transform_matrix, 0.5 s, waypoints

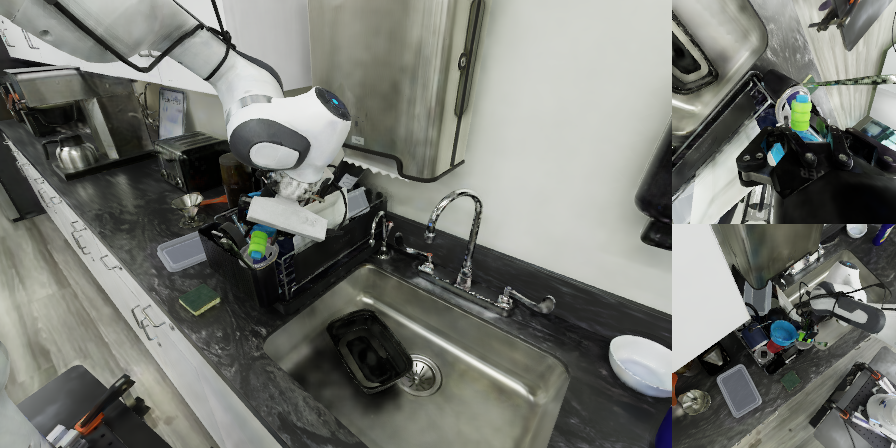R 487 8 358, -3 55 -84, -58 67 46, 54. Camera 67 -451 742, 72 46 -51, 52 -85 -3
matrix: -0.814 -0.580 -0.031 0.487 -0.500 0.672 0.546 0.008 -0.296 0.459 -0.838 0.358; gripper: 0.054

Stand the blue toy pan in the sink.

matrix: -0.811 -0.585 -0.020 0.485 -0.503 0.679 0.534 0.012 -0.299 0.443 -0.845 0.348; gripper: 0.014
